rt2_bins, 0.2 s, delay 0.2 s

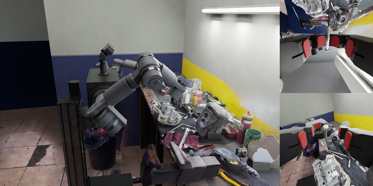R 544 105 288, 17 95 -26, 94 -23 -25, 106. L 540 150 243, 22 -97 -11, 98 22 0, 2. Base. Head 0 45. Camera 105 -1324 724, 14 93 -34, 99 -15 0

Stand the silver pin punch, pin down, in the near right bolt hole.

0 130 134 126 128 128 128 0 128 128 128 128 128 128 255 128 128 128 128 128
